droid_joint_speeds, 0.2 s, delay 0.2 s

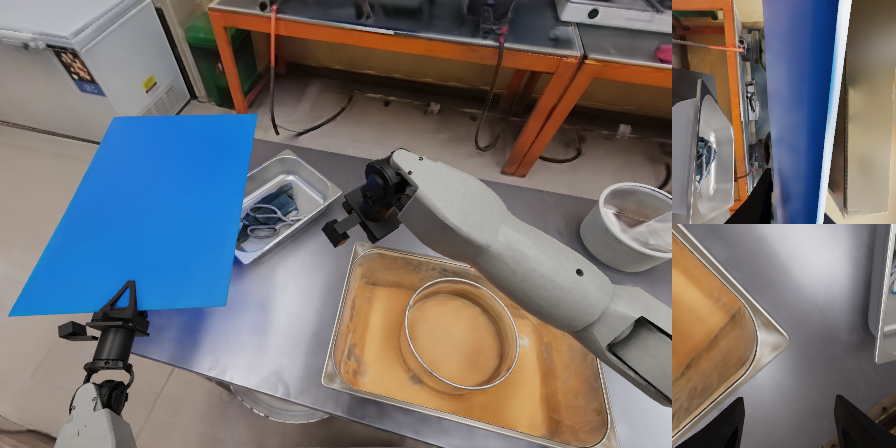R joints -40 -26 54 102 48 -18 90, 552 4 262, 20 14 -97, 78 58 25, 53. L joints -25 8 27 -99 103 24 17, 448 484 199, 100 3 9, -9 -1 100, 8. Torso joints -106. Base. Head 0 55. Camera 161 59 832, 57 0 -82, 0 -100 -1

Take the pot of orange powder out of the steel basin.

[0.01, -0.43, 0.14, 0.32, -0.32, 0.30, 0.08, 0.40, 0.16, 0.17, -0.24, 0.23, -0.12, 0.19, 0.14, 1.00, 0.000, 0.000, 0.000, 0.00, 0.00, 0.00]
